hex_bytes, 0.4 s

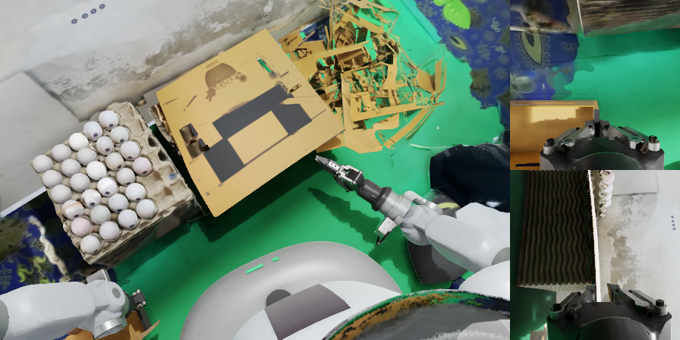R 167 1080 336, -82 1 57, -1 -100 0, 16. L -307 1207 -27, 1 100 -3, 87 0 50, 6. Camera 1245, 0 96 27, 100 0 0

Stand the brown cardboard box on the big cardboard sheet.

5F5A2E6648FF80C7F2D0B7EE80153C806802809FAA
